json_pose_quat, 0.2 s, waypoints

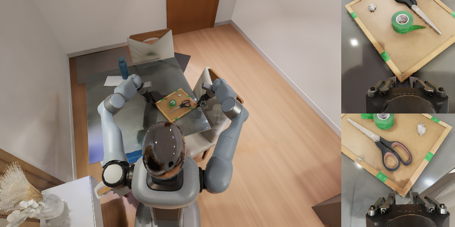R 676 -208 18, 9 39 -92, 97 -23 0, 30. L 675 135 18, 6 -41 -91, -100 -4 -5, 30. Camera -192 -31 1198, 55 3 -83, 4 -100 0
{"right": {"position": [0.676, -0.208, 0.018], "rotation": [0.126, -0.768, -0.607, -0.160], "gripper": 0.030}, "left": {"position": [0.675, 0.135, 0.018], "rotation": [0.128, 0.702, -0.680, 0.166], "gripper": 0.030}}

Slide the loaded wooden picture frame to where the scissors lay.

{"right": {"position": [0.682, -0.199, 0.020], "rotation": [0.131, -0.766, -0.607, -0.166], "gripper": 0.028}, "left": {"position": [0.681, 0.129, 0.020], "rotation": [0.131, 0.701, -0.680, 0.170], "gripper": 0.027}}
